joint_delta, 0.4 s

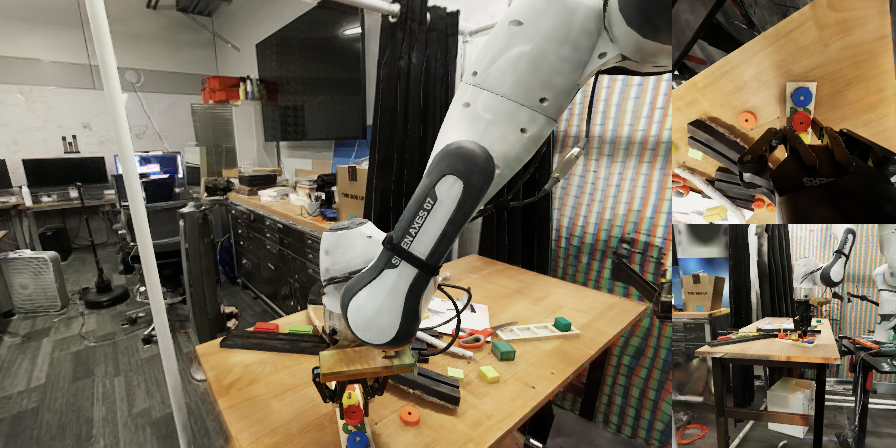R joints 8 12 4 -142 -6 153 56, 459 102 43, -2 -2 -100, 61 79 -3, 36. Camera 130 459 508, 69 -68 -24, -70 -71 -2

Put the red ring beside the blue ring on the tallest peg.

R487448505514528442466464
